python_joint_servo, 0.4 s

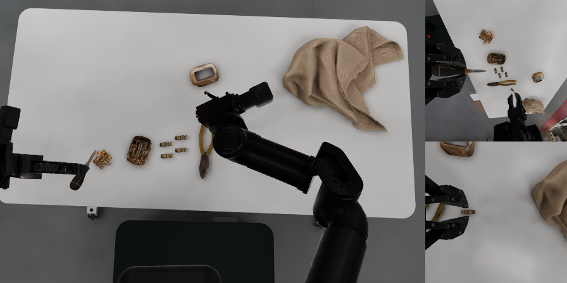R joints -64 -26 88 -89 -142 -43 -88, 485 -130 41, 10 -23 -97, -91 -41 0, 20. L joints -94 87 -99 -105 125 67 -4, 326 257 190, 6 -69 -72, -14 -73 67, 18. Camera 180 -61 1291, 20 0 -98, 2 -100 0
right.servo_j([-1.116, -0.449, 1.529, -1.553, -2.473, -0.753, -1.537])
right.gripper.move(0.020)
left.servo_j([-1.643, 1.519, -1.735, -1.830, 2.176, 1.164, -0.074])
left.gripper.move(0.018)

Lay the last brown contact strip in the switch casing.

right.servo_j([-1.121, -0.431, 1.580, -1.515, -2.533, -0.766, -1.463])
left.servo_j([-1.649, 1.524, -1.730, -1.853, 2.195, 1.157, -0.019])
left.gripper.move(0.000)
